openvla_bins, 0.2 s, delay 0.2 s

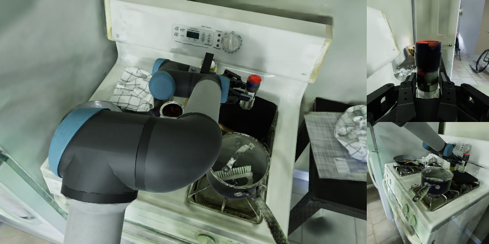R 201 -95 862, 96 26 -5, -24 78 -58, 37. Camera 778, 0 -60 -80

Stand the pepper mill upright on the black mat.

128 132 133 128 128 128 1
